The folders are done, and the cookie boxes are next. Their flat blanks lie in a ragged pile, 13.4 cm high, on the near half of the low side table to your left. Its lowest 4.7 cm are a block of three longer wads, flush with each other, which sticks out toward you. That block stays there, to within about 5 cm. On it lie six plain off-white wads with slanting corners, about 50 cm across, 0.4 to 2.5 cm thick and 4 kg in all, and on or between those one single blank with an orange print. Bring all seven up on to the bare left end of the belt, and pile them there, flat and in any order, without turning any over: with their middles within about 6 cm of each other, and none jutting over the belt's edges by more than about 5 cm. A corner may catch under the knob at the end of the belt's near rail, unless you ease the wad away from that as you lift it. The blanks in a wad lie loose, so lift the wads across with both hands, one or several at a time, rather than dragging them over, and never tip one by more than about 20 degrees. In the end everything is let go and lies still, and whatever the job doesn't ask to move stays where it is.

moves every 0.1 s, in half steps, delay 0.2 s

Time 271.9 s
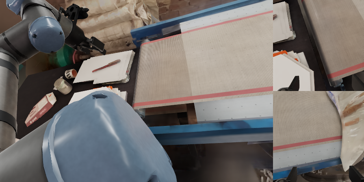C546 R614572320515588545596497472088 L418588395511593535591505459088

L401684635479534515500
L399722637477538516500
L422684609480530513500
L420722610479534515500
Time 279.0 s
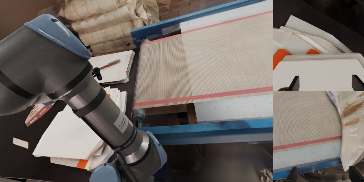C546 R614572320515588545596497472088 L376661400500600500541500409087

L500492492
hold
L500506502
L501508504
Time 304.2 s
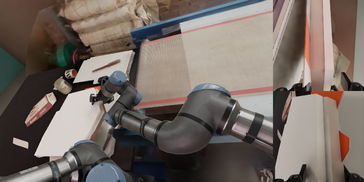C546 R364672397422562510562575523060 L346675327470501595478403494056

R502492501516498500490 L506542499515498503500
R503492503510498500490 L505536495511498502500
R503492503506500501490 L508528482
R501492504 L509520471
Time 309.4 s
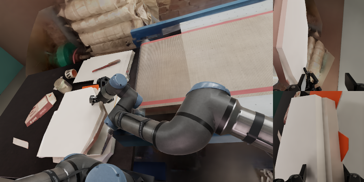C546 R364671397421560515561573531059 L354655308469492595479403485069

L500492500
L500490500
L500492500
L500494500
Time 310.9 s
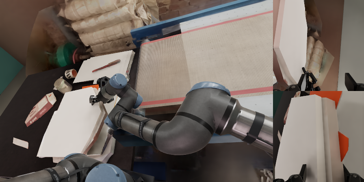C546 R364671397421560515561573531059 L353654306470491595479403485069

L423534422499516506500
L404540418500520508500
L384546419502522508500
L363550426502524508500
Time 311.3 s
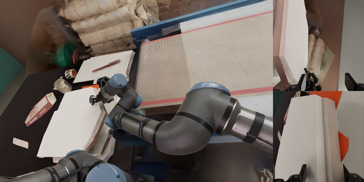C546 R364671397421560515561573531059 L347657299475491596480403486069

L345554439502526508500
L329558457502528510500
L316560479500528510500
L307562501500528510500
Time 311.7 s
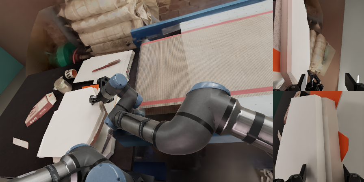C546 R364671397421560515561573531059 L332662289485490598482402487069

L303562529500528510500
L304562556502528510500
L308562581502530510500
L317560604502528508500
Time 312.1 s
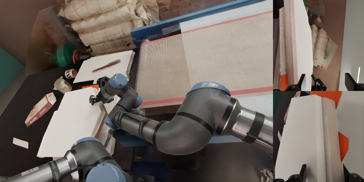C546 R364671397421560515561573531059 L309669288497489599485402489069

L332558623502528508500
L349556639502526508500
L367552649502526508500
L389548652502524508500
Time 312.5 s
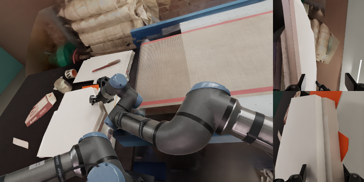C546 R364671397421560515561573531059 L287676298509488599487401490069

L408542648501522506500
L427538639501518506500
L445532622501516504500
L461526602501512504500
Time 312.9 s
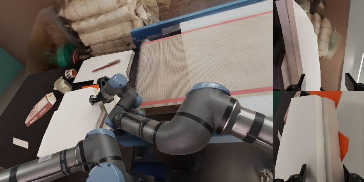C546 R364671397421560515561573531059 L272682316519488597489401490069

L473520576500508502500
L483514549
L491510529
L496506515
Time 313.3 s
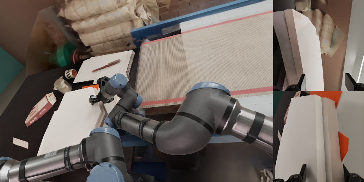C546 R364671397421560515561573531059 L267685329525488596490401490069

L498504509
L499504504
L500504502
hold
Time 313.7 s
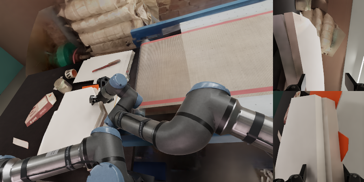C546 R364671397421560515561573531059 L266685331526488596490401490069

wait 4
L500510498
R500500500500498498490 L499522496
L500534492
R500500500498496499490 L500540490
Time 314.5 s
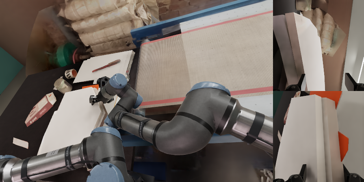C546 R364671397421560515561573531059 L266686331526488596490401490069

L500536490
R500504500 L501538496500498502500
R501510498495496497490 L500540502
R501512498495496497490 L501542506
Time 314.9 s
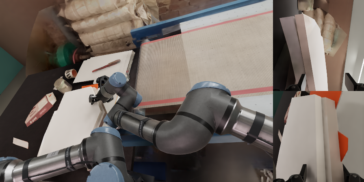C546 R364670397421560514561573532058 L266691330526488596490401490069

R501510498495496497490 L501536506
R501510498497496497490 L504528516
R501510498 L507518527
R501508498497496497490 L509512537
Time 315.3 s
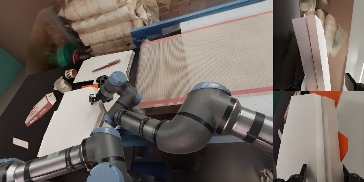C546 R364670397422561511561573531058 L266695331525488596491401490069

R500508498 L509508539
R500506498 L512504542
R500506498 L512500542
R500506498 L513496544
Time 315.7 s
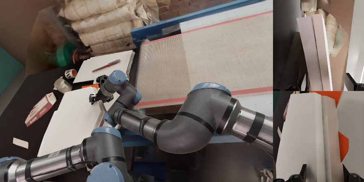C546 R364670397422562510561572532059 L267697334525488596491401490069

R499506496498498500490 L511492547
R499506496 L510492541
R499506496 L509492539
R499504496 L508492535
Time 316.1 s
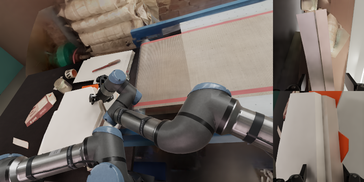C546 R364670397422562509561572532059 L269697340525488596491401490069

R500498498498500499490 L504484524498500499493
R500494500496500499490 L499476513497500495493
R500490500491502498490 L493470506494502491487
R499488502487504499490 L489468498492504485487
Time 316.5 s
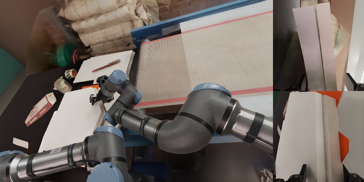C546 R364671396422562508561573531059 L270697344525488596491401490069

R501486504485504499490 L489470497494504483485
R501484504485504499490 L491470496493504481486
R501484504487504499490 L491474496494504483485
R499484504489504498490 L493478496496502484486
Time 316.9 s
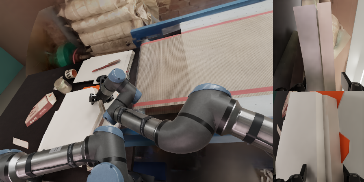C546 R364671396423563506562573527059 L269694344525489596485401493056

R499488502492502500490 L493482498497502488460
R499490502 L495486497498502492460
R499492502 L496488499499500496460
R500494502 L498490499500500498460
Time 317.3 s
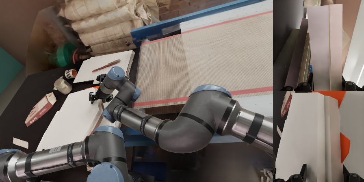C546 R364670397423564503563574523058 L268692343525490596479402495043

R500494502 L498492499500500498460
R500494502 L498492499
R500494502 L500494498
R500496502
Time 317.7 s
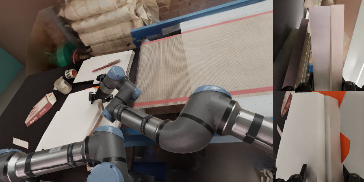C546 R364669397423564503563575522058 L268692343525490596477403495042

R500496502
R500496502
hold
R502496501 L502496500
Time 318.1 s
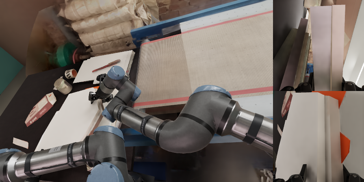C546 R364669397423564502563575522058 L268691343525490596477403495042

R504496501 L502492500500500502490
R506492499500500502490 L503482497499500504490
R508492498499500504490 L503474497499500506490
R512490497499500506490 L505466495498500509490
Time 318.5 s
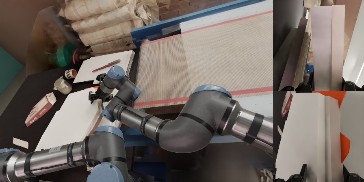C546 R364669397423564503563575522058 L268690343525489596477403495041

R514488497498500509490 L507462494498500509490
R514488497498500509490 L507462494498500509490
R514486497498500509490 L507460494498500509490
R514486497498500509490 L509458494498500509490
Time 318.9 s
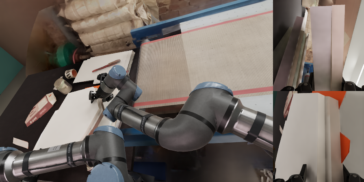C546 R365667396422562503561576522059 L269686343526491596480402496041

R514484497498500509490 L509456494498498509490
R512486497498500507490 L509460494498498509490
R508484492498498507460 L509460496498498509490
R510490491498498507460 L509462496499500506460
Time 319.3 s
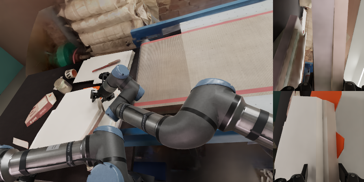C546 R367666397419559503558578521052 L270681342526492596483402497043

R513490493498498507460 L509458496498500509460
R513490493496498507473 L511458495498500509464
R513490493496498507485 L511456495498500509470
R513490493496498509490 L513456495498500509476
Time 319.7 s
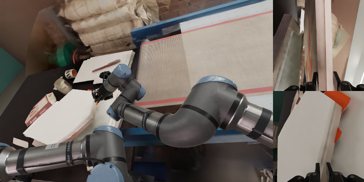C546 R368663396418557502556580521013 L271676341526494596486401497027

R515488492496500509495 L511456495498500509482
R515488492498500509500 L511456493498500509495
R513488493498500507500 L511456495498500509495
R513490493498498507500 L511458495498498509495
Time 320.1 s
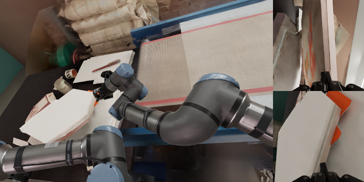C546 R370662396416554501553582521000 L273670340526495596489401498005

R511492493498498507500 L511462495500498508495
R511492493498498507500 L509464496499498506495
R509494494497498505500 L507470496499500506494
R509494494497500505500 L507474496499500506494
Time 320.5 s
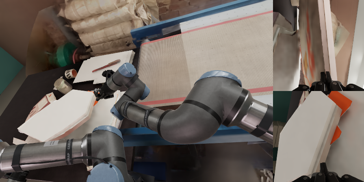C546 R372660395414551501550584520000 L274665340526497597493400499006

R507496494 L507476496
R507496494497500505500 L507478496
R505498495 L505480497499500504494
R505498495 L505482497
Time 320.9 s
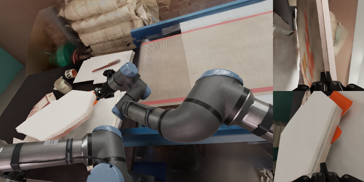C546 R373658395413549501548585520000 L275662339526497597495400499006

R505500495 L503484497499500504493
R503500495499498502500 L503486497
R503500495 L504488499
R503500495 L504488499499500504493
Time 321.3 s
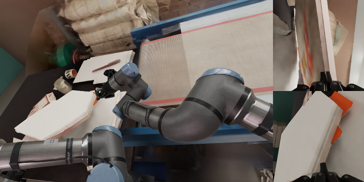C546 R374658395412548501547586520000 L276659339526498597496400499007

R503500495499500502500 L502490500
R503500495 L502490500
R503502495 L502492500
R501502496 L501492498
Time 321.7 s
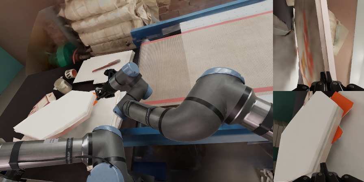C546 R374657395412547500546586520000 L277657339526499597497400499007

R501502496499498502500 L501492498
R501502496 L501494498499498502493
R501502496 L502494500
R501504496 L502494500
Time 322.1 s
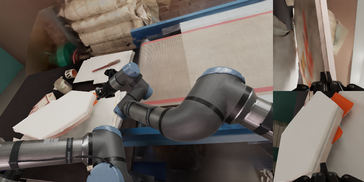C546 R374657394411547501546587520000 L277656339526499597498400500007

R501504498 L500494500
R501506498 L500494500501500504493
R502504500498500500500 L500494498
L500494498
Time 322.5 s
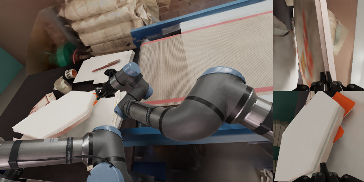C546 R375656394411546500545587520000 L277655339526500597498400500007

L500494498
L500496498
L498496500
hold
